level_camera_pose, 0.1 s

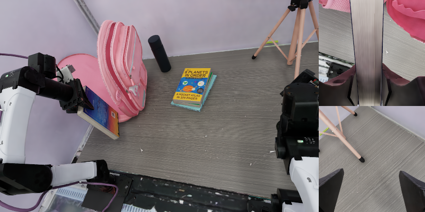R 274 511 345, 73 23 65, 57 33 -76, 86. L -439 447 440, 4 90 44, 97 -13 18, 25. Camera 702, -26 74 62, 94 33 0
R569628336573523565557533424086 L390612360504590544597487518025

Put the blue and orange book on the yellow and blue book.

L393614354499590544592484534000
